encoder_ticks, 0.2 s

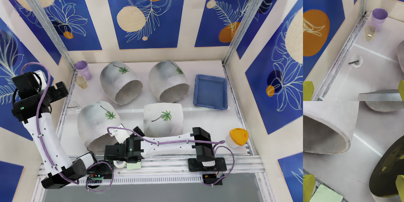R joints 90 109 97 -63 41 45, 111 106 194, 65 20 -74, 55 -79 27, 92. L joints 26 67 96 -70 0 1, 258 428 383, 67 32 -67, 44 -90 0, 93. Camera -153 -22 988, 50 1 -86, -2 -100 -2
3073,3288,3155,1332,2509,2557,92,2344,2816,3139,1250,2049,2061,93

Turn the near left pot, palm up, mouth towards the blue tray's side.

3076,3377,3221,1320,2591,2653,93,2344,2816,3139,1250,2049,2061,93
